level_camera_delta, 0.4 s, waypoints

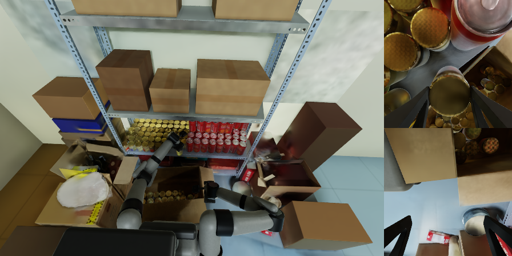R 132 1048 403, 1 100 1, 4 -1 100, 89. L -78 947 716, 23 93 29, 77 0 -64, 49. Camera 1038, 1 72 70, 100 -2 0

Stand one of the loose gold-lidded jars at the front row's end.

L501502508500500499481
